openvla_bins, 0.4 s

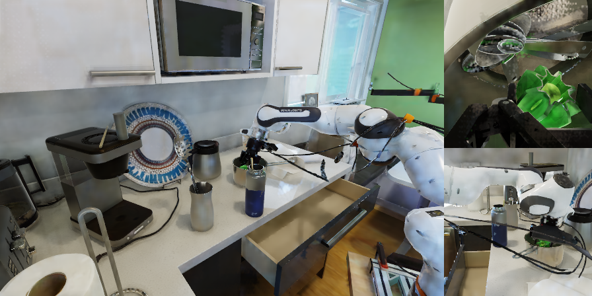R 111 116 1053, -34 94 0, 41 15 -90, 64. Camera 550, -1 -93 -36

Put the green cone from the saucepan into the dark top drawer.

144 87 115 131 150 131 71
